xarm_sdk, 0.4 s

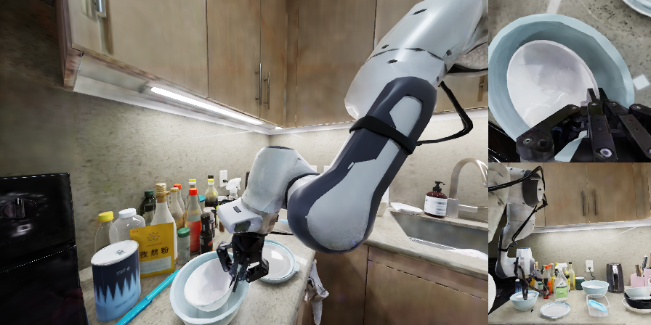R 462 361 73, 18 23 -96, -60 -74 -29, 5. Camera 176 480 391, 89 -46 -7, -46 -89 0
arm.set_servo_cartesian([461.8, 361.0, 73.0, -163.0, 0.4, -38.9])
arm.set_gripper_position(46)

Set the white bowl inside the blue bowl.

arm.set_servo_cartesian([465.4, 368.4, 66.4, -161.9, -0.1, -38.5])
arm.set_gripper_position(2)
